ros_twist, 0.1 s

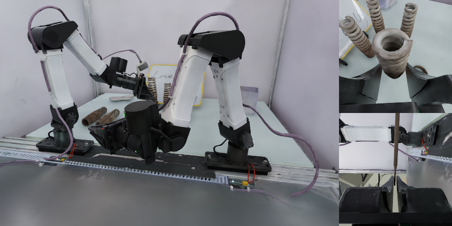R -118 101 154, 58 81 -3, 5 -7 -100, 5. L 309 52 131, 37 -89 -28, -92 -38 1, 48. Camera -598 -197 403, 92 17 -36, 18 -98 0

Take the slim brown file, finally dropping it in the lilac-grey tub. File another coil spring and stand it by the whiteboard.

right_twist: {linear: {x: 0.000, y: 0.000, z: 0.000}, angular: {x: 0.00, y: 0.00, z: 0.00}}
right_gripper: {position: 0.000}
left_twist: {linear: {x: 0.021, y: -0.001, z: -0.074}, angular: {x: 0.05, y: 0.14, z: 0.10}}
left_gripper: {position: 0.003}
